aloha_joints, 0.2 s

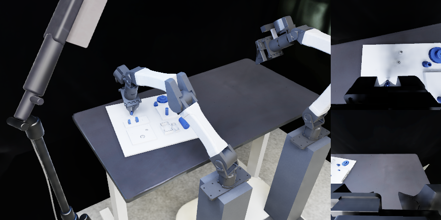R joints 0 72 73 -41 -1 -1, 339 -251 235, 77 0 -64, 1 -100 0, 74. L joints 15 142 131 -51 12 22, 544 370 46, 49 -10 -87, -19 -98 0, 10. Camera -520 848 886, 69 -43 -58, -53 -85 0
[0.257, 2.485, 2.279, -0.887, 0.218, 0.389, 0.14, -0.005, 1.251, 1.266, -0.713, -0.009, -0.012, 1.00]

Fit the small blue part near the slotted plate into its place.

[0.256, 2.478, 2.248, -0.865, 0.216, 0.389, 0.00, -0.005, 1.251, 1.266, -0.713, -0.009, -0.012, 1.00]
